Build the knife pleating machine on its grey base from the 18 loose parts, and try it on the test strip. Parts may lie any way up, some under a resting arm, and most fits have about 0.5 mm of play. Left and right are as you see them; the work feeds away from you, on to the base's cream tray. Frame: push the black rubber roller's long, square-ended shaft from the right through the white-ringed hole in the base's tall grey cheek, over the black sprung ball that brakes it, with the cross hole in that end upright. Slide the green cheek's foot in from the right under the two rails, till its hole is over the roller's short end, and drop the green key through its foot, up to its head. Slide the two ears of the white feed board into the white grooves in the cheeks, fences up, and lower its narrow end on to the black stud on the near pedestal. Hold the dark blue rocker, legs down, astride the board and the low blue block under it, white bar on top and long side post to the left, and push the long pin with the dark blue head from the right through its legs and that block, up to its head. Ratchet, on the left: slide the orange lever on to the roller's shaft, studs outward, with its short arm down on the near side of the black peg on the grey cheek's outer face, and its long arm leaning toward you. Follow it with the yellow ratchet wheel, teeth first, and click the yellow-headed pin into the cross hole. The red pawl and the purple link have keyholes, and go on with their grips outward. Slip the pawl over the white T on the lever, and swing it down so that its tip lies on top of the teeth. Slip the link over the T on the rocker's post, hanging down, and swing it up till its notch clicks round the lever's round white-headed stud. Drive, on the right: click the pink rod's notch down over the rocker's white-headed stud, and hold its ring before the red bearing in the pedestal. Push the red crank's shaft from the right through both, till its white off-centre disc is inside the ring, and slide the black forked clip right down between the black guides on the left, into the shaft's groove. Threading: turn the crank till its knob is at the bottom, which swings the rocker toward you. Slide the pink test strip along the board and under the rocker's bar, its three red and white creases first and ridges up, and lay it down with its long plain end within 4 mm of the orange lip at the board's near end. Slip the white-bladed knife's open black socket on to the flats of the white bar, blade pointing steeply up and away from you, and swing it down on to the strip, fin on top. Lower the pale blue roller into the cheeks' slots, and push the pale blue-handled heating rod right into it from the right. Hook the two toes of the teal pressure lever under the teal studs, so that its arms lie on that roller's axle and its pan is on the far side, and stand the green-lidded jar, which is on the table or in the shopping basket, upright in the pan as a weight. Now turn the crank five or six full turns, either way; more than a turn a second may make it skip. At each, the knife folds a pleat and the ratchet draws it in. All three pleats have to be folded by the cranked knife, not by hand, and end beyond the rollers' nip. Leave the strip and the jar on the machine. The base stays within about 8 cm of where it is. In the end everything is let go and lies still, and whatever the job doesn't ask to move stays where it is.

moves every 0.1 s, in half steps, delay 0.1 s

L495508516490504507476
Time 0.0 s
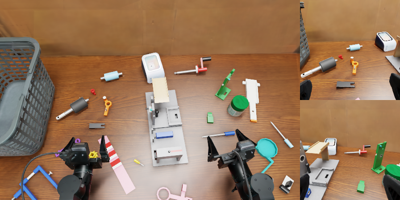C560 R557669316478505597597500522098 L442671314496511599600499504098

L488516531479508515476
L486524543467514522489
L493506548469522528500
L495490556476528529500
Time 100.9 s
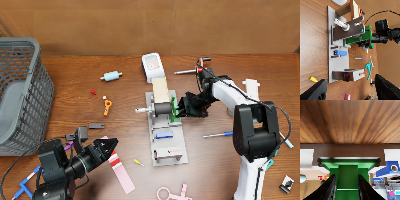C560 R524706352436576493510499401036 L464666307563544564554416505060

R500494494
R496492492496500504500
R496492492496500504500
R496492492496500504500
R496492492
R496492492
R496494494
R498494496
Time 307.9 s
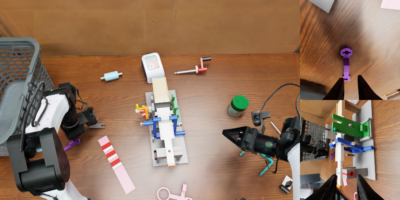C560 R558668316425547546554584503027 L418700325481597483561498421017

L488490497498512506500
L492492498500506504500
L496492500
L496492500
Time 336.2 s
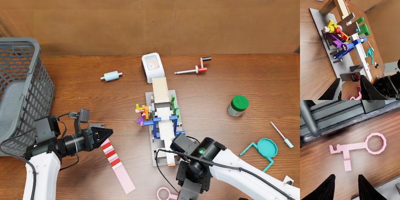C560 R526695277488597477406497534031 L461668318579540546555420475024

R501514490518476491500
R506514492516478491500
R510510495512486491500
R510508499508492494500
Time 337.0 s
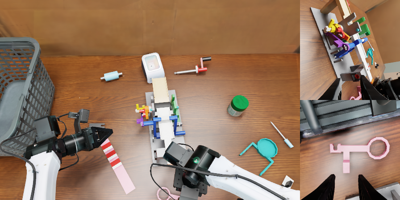C560 R525696275494598483403498523031 L461668319579540546555420475024

R508504500
R504502500
hold
hold
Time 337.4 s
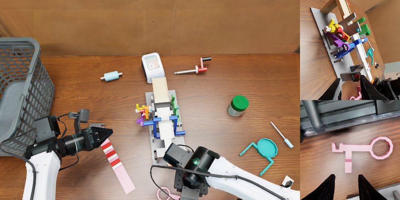C560 R526697275495599484402499522031 L461668319579540546555420475024

hold
hold
R500522500
R500544500
R504556498
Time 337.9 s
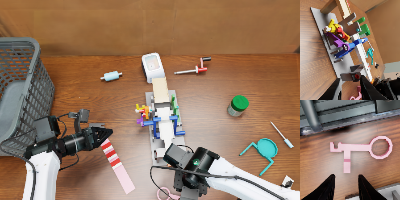C560 R525700276493599486402496522031 L461668319579540546555420475024

R506558496496502494500
R506544494496502494500
R508536496496502494500
R506532500498504496500
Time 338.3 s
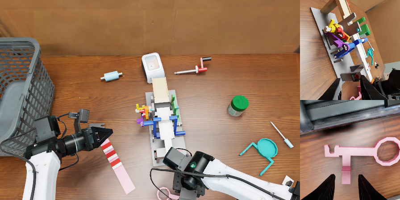C560 R526707276493599485402496521031 L461668319579540546555420475024

R506532500496504494500
R508526500496504494500
R506522500496504494500
R506522502498504496500
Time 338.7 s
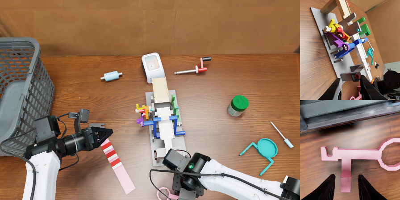C560 R526711276494599485402497521031 L461668319579540546555420475024

R506522502498504496500
R508524500496504496500
R506522500496504496500
R506516500496504494500
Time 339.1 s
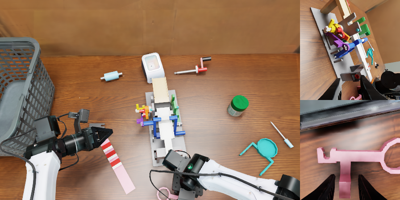C560 R526714276493599486402497521031 L461668319579540546555420475024

R506510500496504496500
R504506502
R504506502
R504506500
R504506500
R504504500
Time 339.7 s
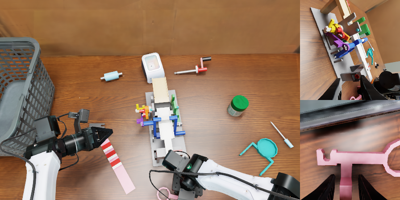C560 R526714276495599485402498521031 L461668319579540546555420475024

R502504500
hold
hold
hold
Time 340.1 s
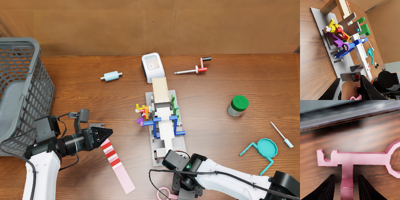C560 R526715276495599484402499522031 L461668319579540546555420475024

hold
hold
R500500500500500500479
R500498500500500500479
R500500500500500500489
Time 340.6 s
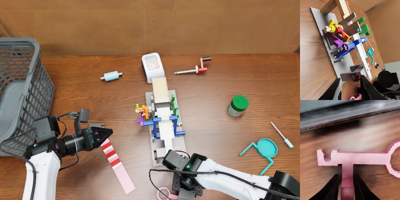C560 R526715276495599484402499522014 L461668319579540546555420475024

hold
hold
hold
R500498500500500500506
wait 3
R502476496500500500490
R502454494
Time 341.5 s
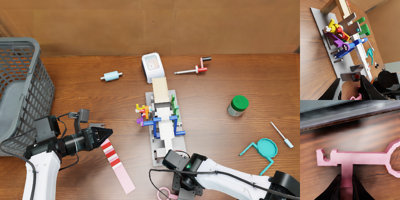C560 R527715275496599483402500522014 L461668319579540546555420475024

R496434498
R481422511507498510490
R483426515500514508490
R489432517494530506490
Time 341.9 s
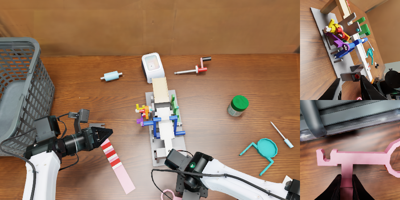C560 R530705274499598481403504523014 L461668319579540546555420475024

R497436514490540505490
R499436510488544505490
R500438506486546503490
R504440502484546503490
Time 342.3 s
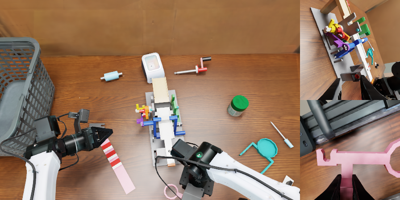C560 R533697274497596472411511544014 L461668319579540546555420475024

R506442496484544501490
R506444492484544501490
R505448490484544501490
R505452490482544499490
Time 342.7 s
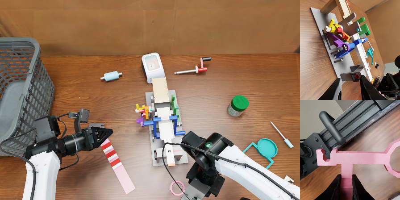C560 R538690271494592461425522562014 L461668319579540546555420475024

R501458490482542499490
R498462492482542499490
R492470500486544499490
R485476511488546501490
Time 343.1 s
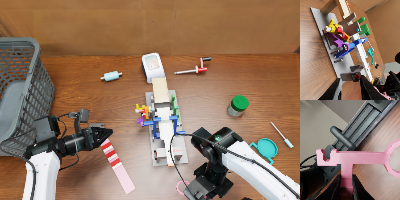C560 R541686268488586451442534574014 L461668319579540546555420475024

R481480515488548501490
R479482517484548499490
R479484517482548497490
R479486519480548497490
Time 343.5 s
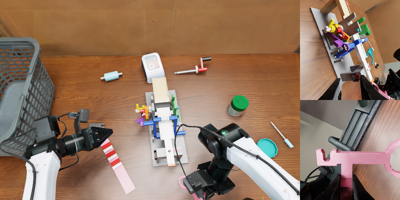C560 R539685269478583448462542583014 L461668319579540546555420475024

R479486521480548497490
R479486521478548497490
R479486523478548495490
R479484523478546495490
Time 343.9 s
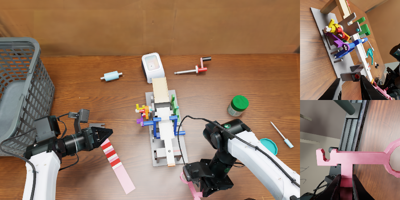C560 R538685271467577445485553584014 L461668319579540546555420475024

R479484525476546495490
R480484529476546495490
R480484531476546495490
R480484533476546495490
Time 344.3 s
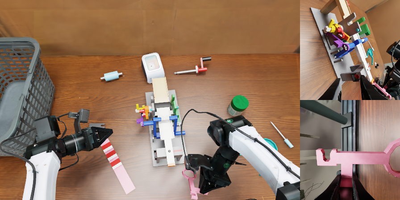C560 R537685274458571444507564576014 L461668319579540546555420475024

R480484535474544495490
R480486537474544495490
R480486537472544496490
R482486539472544496490
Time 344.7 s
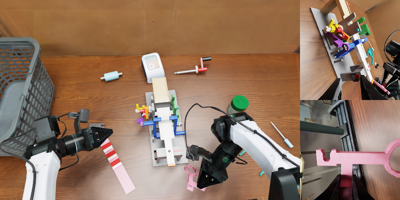C560 R535685278448564444525574562014 L461668319579540546555420475024

R484486541474542495490
R486486539476536495490
R488486533480530497490
R488486531482528499490
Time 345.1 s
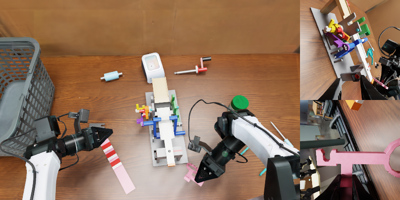C560 R534684282439558446539581544014 L461668319579540546555420475024

R490486531484526499490
R490488533484526499490
R492488530486522499490
R491490523492514500490
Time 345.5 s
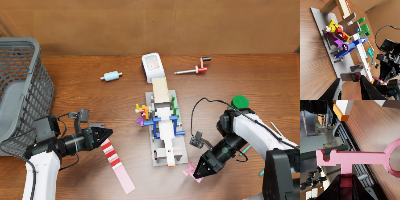C560 R533684284434554448545584531014 L461668319579540546555420475024

R493490518498508500490
R495490514
R495490514
R495490514
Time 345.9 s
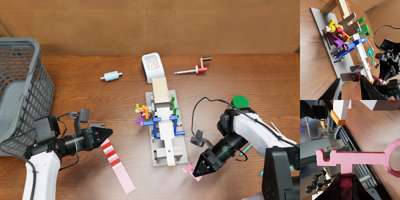C560 R533684285433554449547584527014 L461668319579540546555420475024

R495490514
R497492510
R498496504
hold
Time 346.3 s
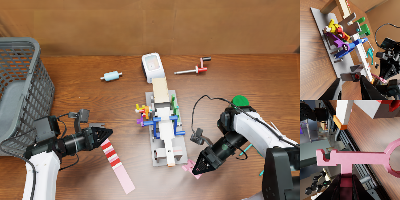C560 R532683287432554450546584528014 L461668319579540546555420475024

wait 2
R499500512490512501490
R499498524480524499490
R500500534470534498490
R498500536466536496490
